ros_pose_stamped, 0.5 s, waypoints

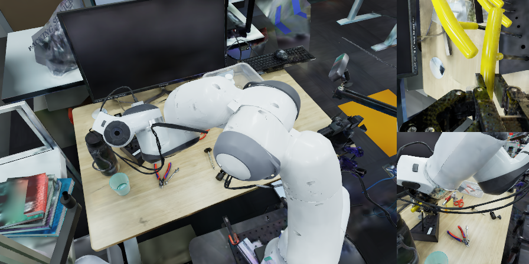R 591 426 193, 67 2 -75, -74 -8 -67, 17. Camera -101 342 1004, 58 -19 -79, -31 -95 0
pose: {position: {x: 0.5911, y: 0.4260, z: 0.1934}, orientation: {x: -0.688, y: 0.632, z: -0.256, w: 0.249}}
gripper: {position: 0.0169}

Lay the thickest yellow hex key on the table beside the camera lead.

pose: {position: {x: 0.5831, y: 0.4206, z: 0.2028}, orientation: {x: -0.689, y: 0.632, z: -0.258, w: 0.244}}
gripper: {position: 0.0000}
